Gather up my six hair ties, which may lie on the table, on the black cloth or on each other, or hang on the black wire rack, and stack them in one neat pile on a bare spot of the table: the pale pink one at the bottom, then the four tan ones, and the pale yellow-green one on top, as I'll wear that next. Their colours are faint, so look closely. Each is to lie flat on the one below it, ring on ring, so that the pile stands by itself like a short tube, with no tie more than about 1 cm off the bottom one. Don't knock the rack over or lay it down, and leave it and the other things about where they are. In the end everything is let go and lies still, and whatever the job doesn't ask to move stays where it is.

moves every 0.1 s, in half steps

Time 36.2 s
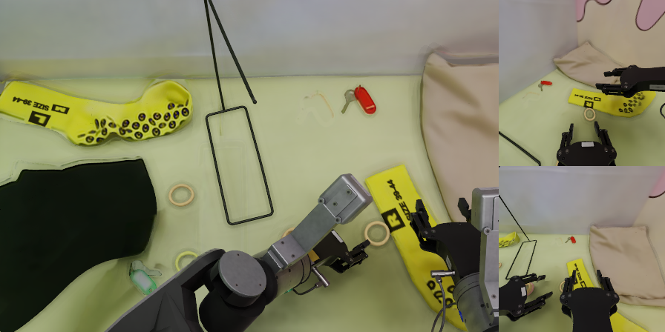C568 R567687312497552585600500504051e577662176 L539701307562564546561498421052e435669227

L532508507501512503500
L526506506502510501500
L524508504502510501500
L522510505501508503500
L518506503502506501500
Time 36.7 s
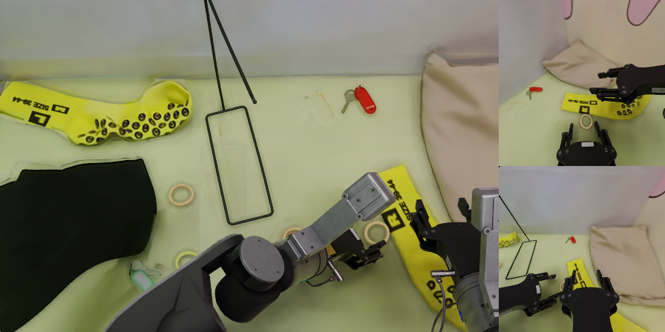C568 R567687312497552585600500504051e577662176 L545704308565564541554500416052e437667234

L516504503502506501500
L513506501500506500500e500492520
L514504502500506500500e500492522
L510506502
L510506502499504502500
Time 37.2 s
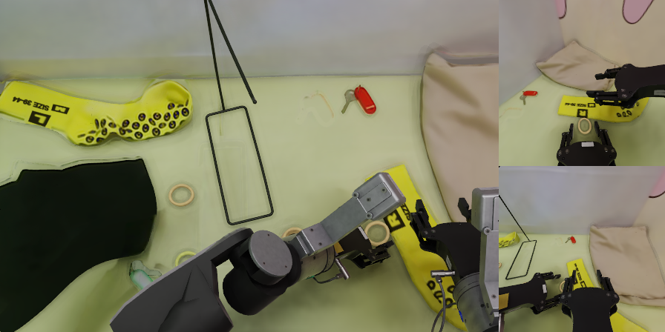C568 R567687312497552585600500504051e577662176 L549705309566564538550500413052e438666237

L508502501
hold
hold
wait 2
L504508500
L506518502
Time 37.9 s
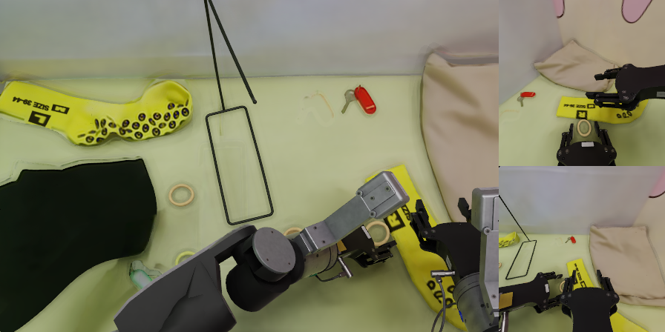C568 R567687312497552585600500504051e577662176 L550706309567564537549500413052e439665238

L506526502
L505528504
L504524502
L500520500
L500510500502500501478
